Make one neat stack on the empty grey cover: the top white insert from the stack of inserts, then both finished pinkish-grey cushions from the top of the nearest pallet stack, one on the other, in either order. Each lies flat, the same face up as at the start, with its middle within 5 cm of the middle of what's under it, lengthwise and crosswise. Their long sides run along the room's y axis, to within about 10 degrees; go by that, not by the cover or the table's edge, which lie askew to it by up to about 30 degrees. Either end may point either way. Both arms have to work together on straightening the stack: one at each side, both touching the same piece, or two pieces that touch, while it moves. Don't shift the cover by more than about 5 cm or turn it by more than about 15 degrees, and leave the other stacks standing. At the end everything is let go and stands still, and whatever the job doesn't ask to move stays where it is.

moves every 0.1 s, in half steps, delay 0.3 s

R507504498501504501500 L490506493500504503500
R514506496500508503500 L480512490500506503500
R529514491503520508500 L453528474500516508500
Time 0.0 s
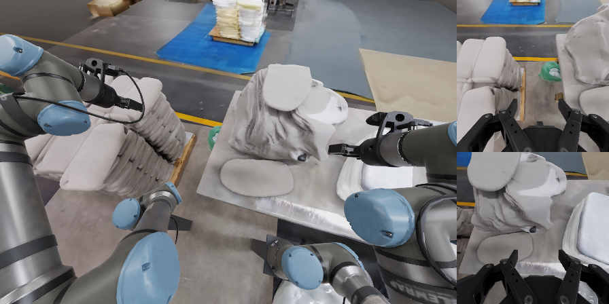C560 R600611311512589544597498478087 L401606363510586549597502477087

R543520488503528511500 L436540464499522513500
R564532482507542517500 L408554450500532518500
R577538477507550517500 L399560445500536518500
R588546474508558521500 L389566441501538520500
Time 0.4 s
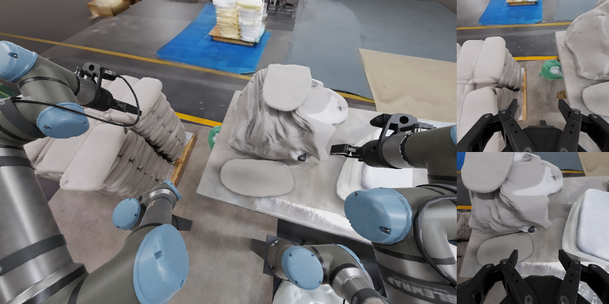C560 R605613310513589544594503467087 L394610359510587549595507468087

R591546474508558521500 L390566440500538521500
R593548473508560524500 L388566440500538521500
R591546474508560524500 L390566440500538521500
R592548472508560524500 L388568440500538521500
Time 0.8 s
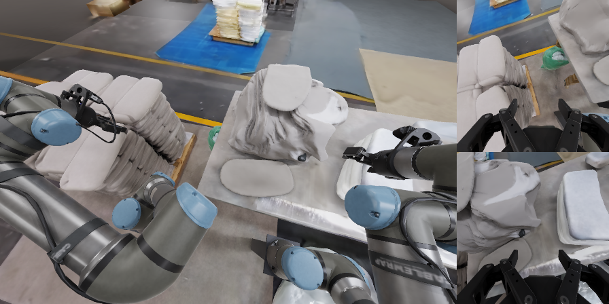C560 R620621306517589543577516438087 L374622348510588546583518447087

R592548472508558521500 L389568441500538521500
R595548472508560521500 L388568440500540521500
R592548472508560524500 L388566440500538521500
R592548472508560524500 L386568438500538521500
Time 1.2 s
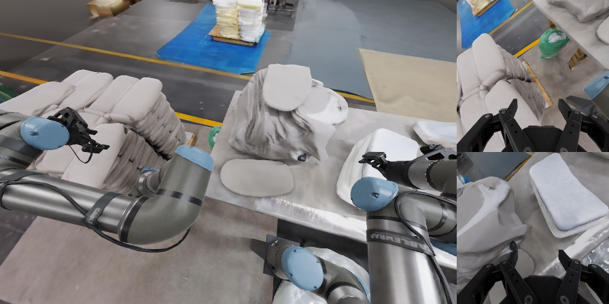C560 R639631300520589541541530414087 L351635336508590543561530427087

R592548472508560524500 L388568440498538520500
R593546473508560521500 L389568438498540520500
R593544473510560522500 L388566440500538521500
R589542475508558521500 L388568440500538521500
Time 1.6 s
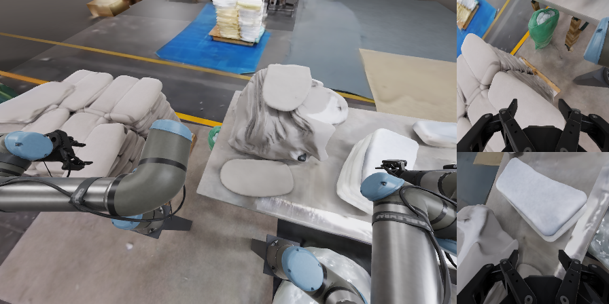C560 R656640295522590537500538407087 L330648325506591541537536414087

R586540475508556521500 L389568441500538521500
R572534479507546517500 L401562446500536518500
R561528482506538514500 L412552451499530516500
R541516491505526510500 L439534467501520511500
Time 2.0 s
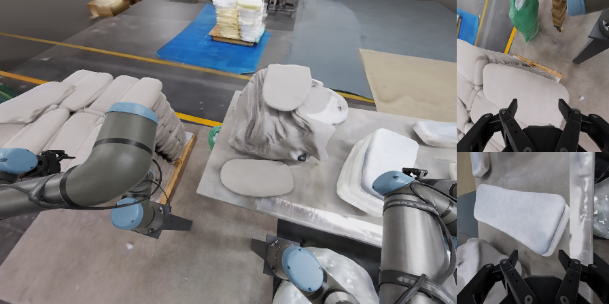C560 R672648290523592533462540416087 L310660314504592539510539408087

R528510493503518505500 L458522478499514507500
R513504498501508501500 L483508492500506503500
R507500498 L493504496
hold
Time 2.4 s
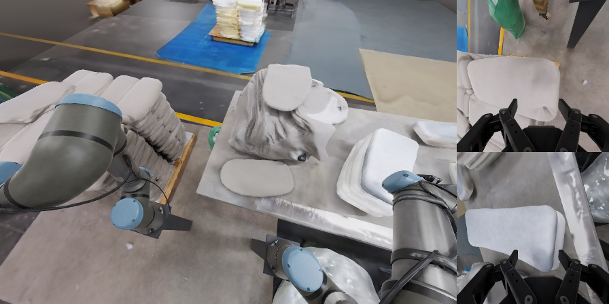C560 R679651288522592532447539424087 L299666308503592539496539408087

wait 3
R501510499 L500508500
R500522497 L500518497
R498552496 L500546494
R497572495 L500566492
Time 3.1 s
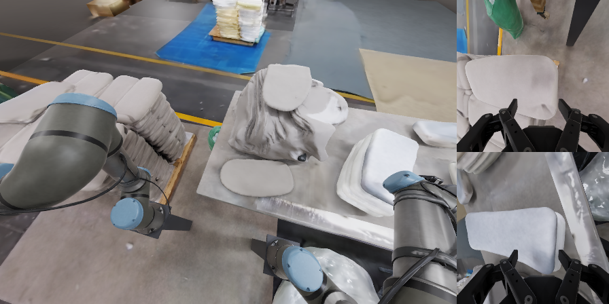C560 R680651288523592532446539425087 L299667308503592539495539408087

R497580492 L498572493
R497572492 L500564494
R498552496 L500546497
R499538499 L501534499
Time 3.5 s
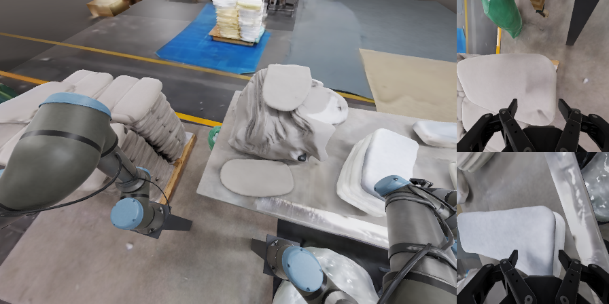C560 R680664287523592532446539425087 L298678306503592539495539408087

R497518500 L500516500
R497510500 L500508500
R497504500
R499504499
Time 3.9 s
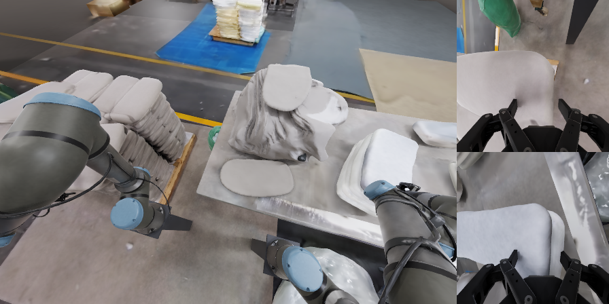C560 R680670286524592532446540425087 L298684306503592539495539408087

R499504499
R499504499
R497504500
R497504500
R491506492 L500502497
R485508484 L501502496
R474508469 L501502490
R471506461 L501502484
R468506455 L499502477
R468506455 L499502475
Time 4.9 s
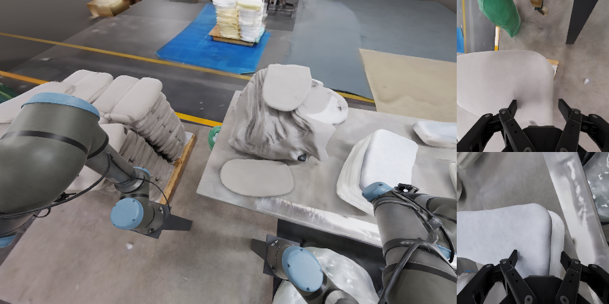C560 R677670283524592532447540425088 L298684305503592539495539408088

R466506457 L500502476
R466506457 L499502477
R470506462 L500502482
R475506467 L499502486
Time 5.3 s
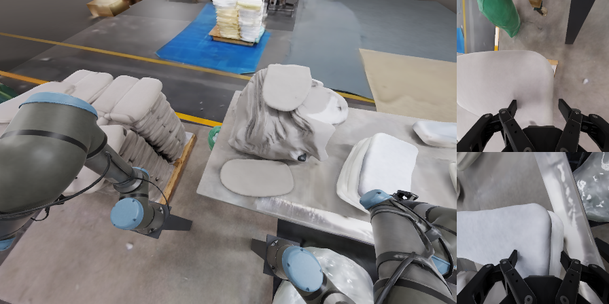C560 R672670276524592532447540425088 L298684301503592539495539408088

R485506481 L501500493
R492506491 L501500496
R497506497
R497506497
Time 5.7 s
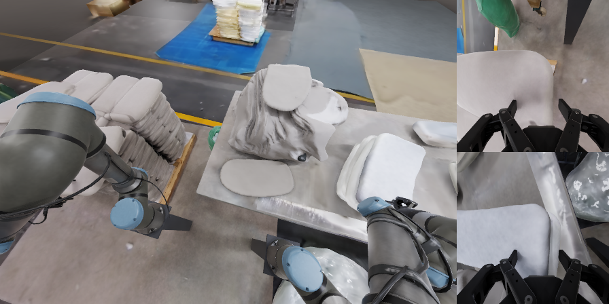C560 R668670271524592532447540425088 L298684300503592539495539408088

R497506497
R497504497
R497504497
R497506497
R497502497504498498500 L500500497506500500500
R496498496511498494500 L500498497508500500500
R494490495526500483500 L500494497523498499500
R494482495535502475500 L501490499532500497500
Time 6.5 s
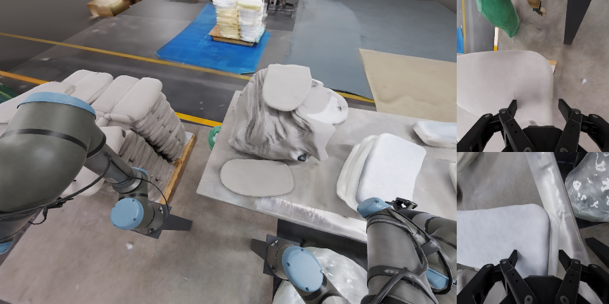C560 R668670271524591533447541426088 L298684299503592540495540408088

R494486495544502469500 L500490497551500497500
R494492497545500468500 L500492497559500497500
R493502499544500469500 L500498497566498498500
R494504500539500471500 L501502499566500498500
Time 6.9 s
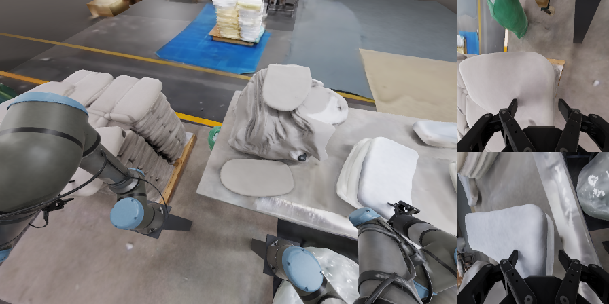C560 R668667270538576553456565439087 L298682299504579561496561421087

R497506500535500475500 L500504503565500496500
R500506503531500477500 L500504506565500496500
R503506508530500478500 L501502514561500495500
R506504514529500480500 L501500520558500498500
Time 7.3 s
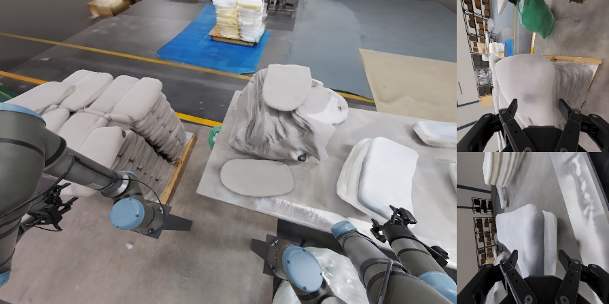C560 R667668270550552569470586458087 L299682299505546588498589454087

R509504516527500481500 L500500521548500497500
R512500519527500481500 L498500520545500497500
R509502514520500486500 L499500513531500498500
R506502511514500491500 L499500510521500500500
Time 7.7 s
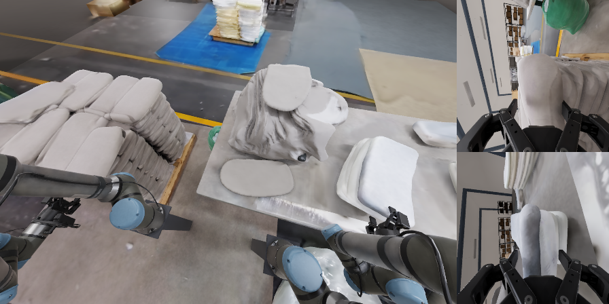C560 R669668272555533576481594473087 L299682303506515599499599485087

R502500504507500495460 L499500504508500500460
R500500503504500498460 L499500501503500500460
R499500501500500500460 L500500500499500499460
R499500501500500500460 L500500500500500500460
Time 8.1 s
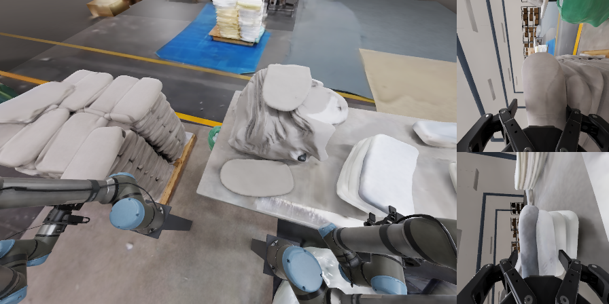C560 R670668274558521579488598483087 L299682305506500600500600500087

R500500500500500500460 L500500500500500500460
R500502500500498500460 L500500500500500500460
R500502500499500501462 L500500500499500499460
R499502501499500501478 L500500500500500500460
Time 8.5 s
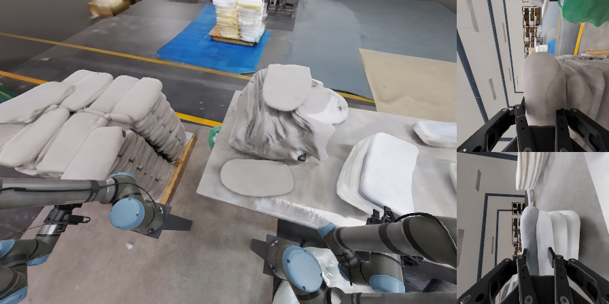C560 R670668275558520579488598483038 L299682305506500600500600500051

R499500501500500500493
hold
hold
hold
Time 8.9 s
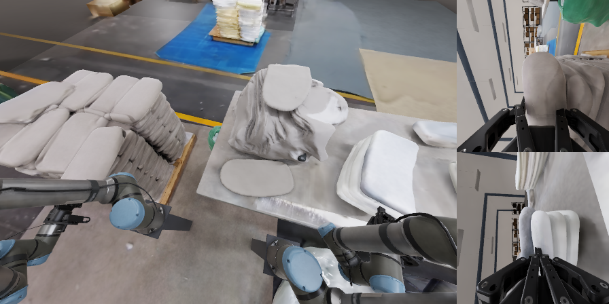C560 R670668275557521579488598483000 L299682305506500600500600500050

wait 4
R500488500 L500484500
R500478500 L500470500
R500446500 L500428500
R500426500499500501500 L500398500
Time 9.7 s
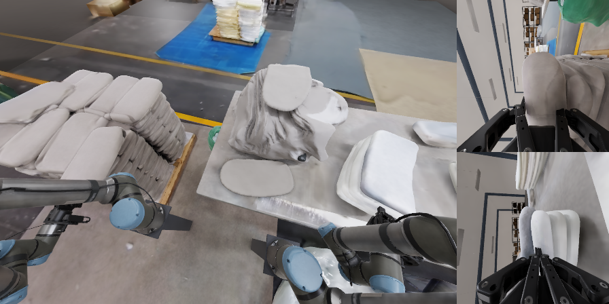C560 R670667275557521579488598483000 L299681305506500600500600500050

R496394496497498503500 L508376500500504500490
R495380493495496503500 L514378499500508500490
R491384486496492502500 L517408499500510500490
R491400484496490502500 L511438499499508501490
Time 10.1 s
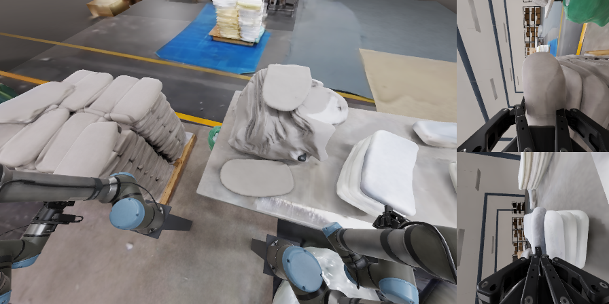C560 R670656275557522579487597482000 L299666305506500600500600500050

R491434486497492503500 L506474500
R495452490497494500500 L501490501
R498482496
R500490497
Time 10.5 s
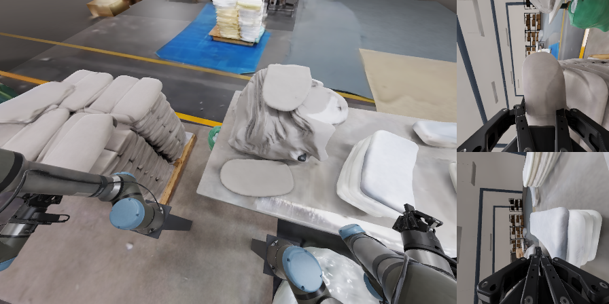C560 R668637272552526581486597479000 L301652304511500599500600500050

hold
hold
hold
hold
